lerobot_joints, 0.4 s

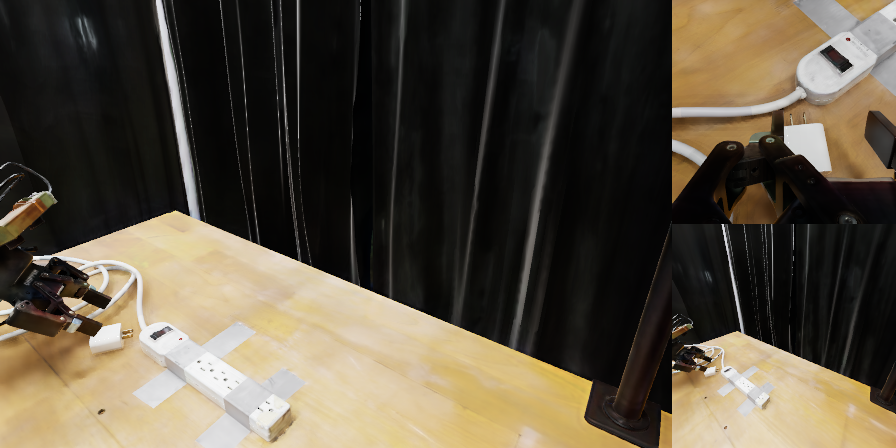R joints 40 20 -4 -143 -91 136 -23, 439 163 69, 60 -44 -67, -58 -81 1, 62. Camera 275 -424 451, 71 56 -43, 62 -78 0
{"j1.pos": 39.9, "j2.pos": 20.0, "j3.pos": -3.6, "j4.pos": -143.1, "j5.pos": -91.1, "j6.pos": 135.9, "j7.pos": -23.3, "grip.pos": 71}

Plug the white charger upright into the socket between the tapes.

{"j1.pos": 41.6, "j2.pos": 17.7, "j3.pos": -2.8, "j4.pos": -145.5, "j5.pos": -94.3, "j6.pos": 133.9, "j7.pos": -21.7, "grip.pos": 71}
